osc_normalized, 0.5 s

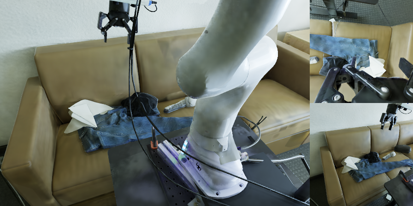R 426 186 602, -20 22 -96, -3 97 23, 89. Camera -319 281 918, 72 -24 -65, -32 -95 0

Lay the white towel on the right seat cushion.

[0.738, 0.453, -0.723, -0.067, -0.348, 0.310, -1.00]
